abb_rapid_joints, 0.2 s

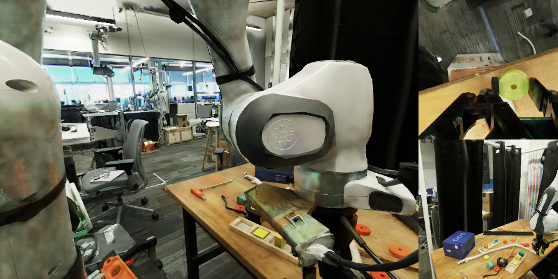R joints 4 7 -32 -157 9 164 -11, 333 -207 44, -2 -1 -100, 46 89 -2, 36. Camera 34 -300 355, 64 74 -21, 75 -66 -3
MoveAbsJ [3.6,7.5,-32.4,-157.3,9.4,164.1,-10.9], vmax, fine, tool0;
g_MoveTo 35.5;

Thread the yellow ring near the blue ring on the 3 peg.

MoveAbsJ [7.0,0.2,-34.2,-155.5,-0.3,156.6,5.2], vmax, fine, tool0;
g_MoveTo 0.4;
